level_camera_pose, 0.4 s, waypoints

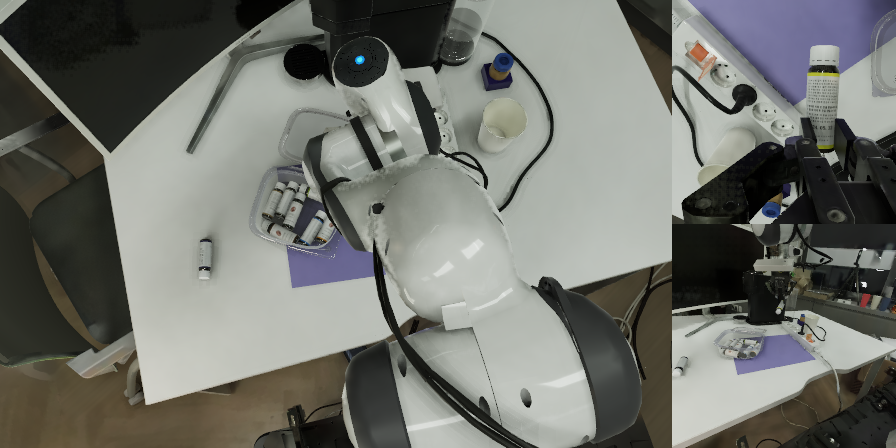R 109 957 446, 23 96 15, -81 11 57, 21. Camera 1163, 0 96 29, 100 0 0
R527739361523596515419511557021

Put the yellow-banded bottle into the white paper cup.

R566739377547577544428505569000
